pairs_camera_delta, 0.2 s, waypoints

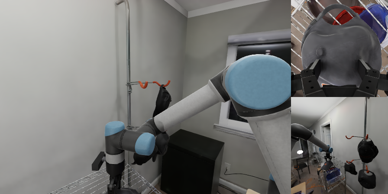R -123 401 594, -1 99 17, 7 -17 98, 60. Camera 576, 1 -98 -18

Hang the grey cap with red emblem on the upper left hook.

rotation rx=+0.0 ry=+0.2 rz=+0.0 grip=-40
